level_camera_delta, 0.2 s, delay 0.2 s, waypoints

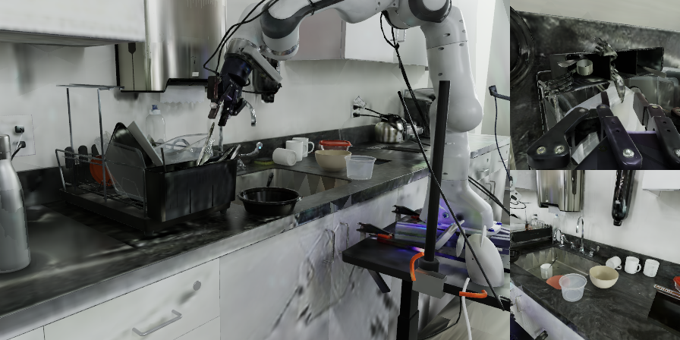R -94 90 1118, -31 84 -44, -57 -54 -62, 32. Camera 353, 0 20 98, 100 -1 0

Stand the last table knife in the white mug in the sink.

R484529483500501502501
